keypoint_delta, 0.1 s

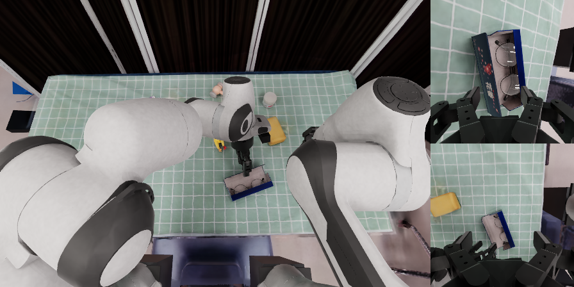R 234 576 165, -1 100 0, 1 0 -100, 85. L 102 787 224, 13 88 -46, 16 -48 -86, 57. Camera 880, 0 93 37, 100 0 0

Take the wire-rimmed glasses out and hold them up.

L511503493478505500502502514
